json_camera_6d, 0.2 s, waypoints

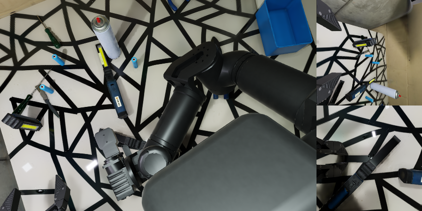R -84 205 780, 0 18 98, 89 -44 9, 21. L -326 199 627, -25 -65 71, 95 -30 6, 108. Camera 819, 0 -18 -98
{"right": {"position": [-0.084, 0.205, 0.780], "rotation": [-0.450, -0.878, 0.163, 0.893, -0.442, 0.085], "gripper": 0.021}, "left": {"position": [-0.326, 0.199, 0.627], "rotation": [-0.173, -0.696, -0.697, 0.953, -0.297, 0.060], "gripper": 0.108}}

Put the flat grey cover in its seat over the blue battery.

{"right": {"position": [-0.079, 0.211, 0.779], "rotation": [-0.504, -0.849, 0.158, 0.864, -0.495, 0.095], "gripper": 0.019}, "left": {"position": [-0.326, 0.199, 0.627], "rotation": [-0.173, -0.696, -0.697, 0.953, -0.297, 0.060], "gripper": 0.108}}
